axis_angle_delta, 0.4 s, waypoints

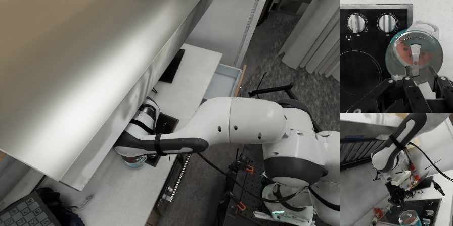R 701 135 345, 0 0 -100, -1 100 0, 27. Camera 410 357 1065, 24 -51 -83, -90 -43 0

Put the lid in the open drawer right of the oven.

position: 0.0 0.1 -4.5; rotation: 0.21 -0.48 -0.85 0.6; gripper: 4.0
